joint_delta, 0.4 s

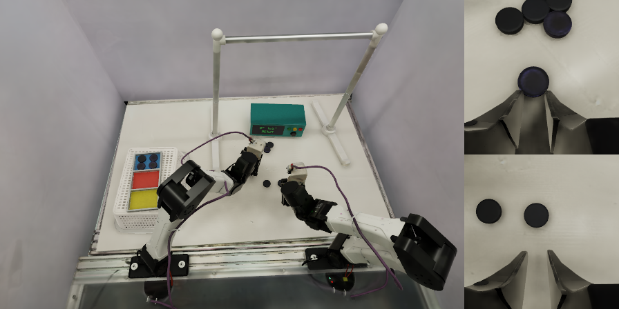R joints 46 66 20 2 33 28, 243 -166 54, 81 5 -59, 7 -100 1, 22. L joints -47 124 63 34 -16 -8, 398 -56 19, 78 -43 -44, -48 -88 1, 21. Camera -112 48 926, 52 -1 -86, -4 -100 -1

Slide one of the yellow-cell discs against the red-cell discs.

R500500500500500500499 L515579604494515517500
